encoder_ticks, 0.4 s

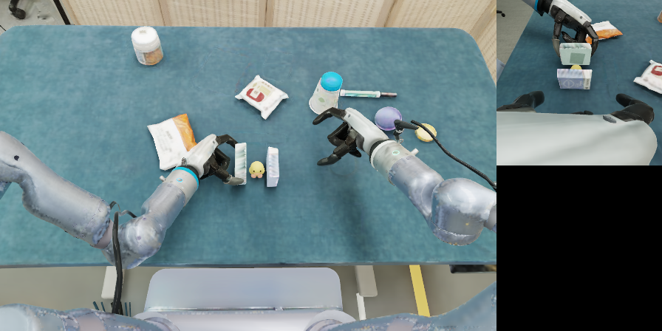R joints 16 -87 41 -109 -26 39 -37, 393 -145 113, -2 85 -53, 100 3 0, 90, tips -18 81 126, -32 158 128, -32 79 86, -47 75 74, -63 69 70. L joints -55 -106 -6 -91 30 70 -4, 378 18 40, 2 -85 -53, 100 2 0, 69, tips 3 86 124, 20 145 139, 27 73 101, 42 71 88, 56 65 74. Camera -2 4 708, 49 -1 -87, 1 -100 2
2228,1062,2514,804,1753,2493,1631,90,-18,81,126,-32,158,128,-32,79,86,-47,75,74,-63,69,70,1425,846,1974,1012,2388,2849,2008,69,3,86,124,20,145,139,27,73,101,42,71,88,56,65,74

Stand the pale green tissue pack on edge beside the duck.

2228,1062,2514,804,1753,2493,1631,96,-18,82,126,-32,158,128,-32,79,86,-47,75,74,-63,69,70,1432,817,1983,1053,2402,2843,1994,31,4,85,124,20,145,139,27,73,101,42,71,88,56,65,74
